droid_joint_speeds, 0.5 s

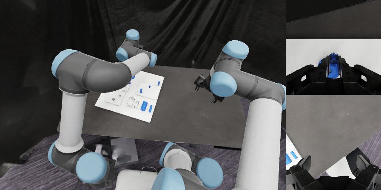R joints -205 -116 116 -89 -90 17, 330 -253 307, -2 1 -100, -66 -75 1, 85. L joints -201 -53 84 -121 -90 -6, 692 125 68, 1 0 -100, -27 -96 -1, 14. Camera -87 49 963, 52 0 -85, 4 -100 3

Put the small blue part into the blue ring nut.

[0.00, 0.00, 0.00, 0.00, 0.00, 0.00, 0.00, 0.00, 0.02, 0.01, -0.02, 0.00, 0.00, 1.00]
